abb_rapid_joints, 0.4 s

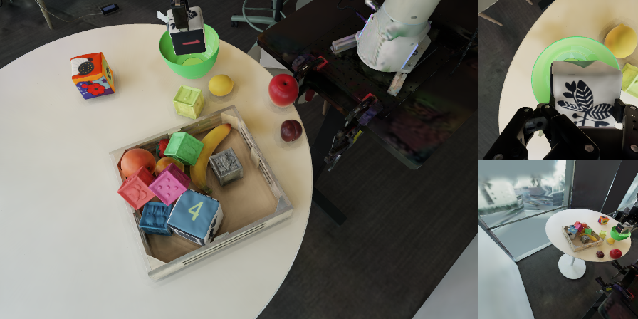R joints -18 9 -18 -128 4 136 -3, 438 -311 142, -1 1 -100, 57 82 0, 69. Camera 747 234 648, -30 -34 -89, -75 66 0
MoveAbsJ [-17.8,9.2,-17.7,-128.4,4.5,135.7,-2.8], vmax, fine, tool0;
g_MoveTo 69.3;

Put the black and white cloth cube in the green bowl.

MoveAbsJ [-18.1,15.4,-17.2,-130.2,8.1,143.1,-5.6], vmax, fine, tool0;
g_MoveTo 29.2;
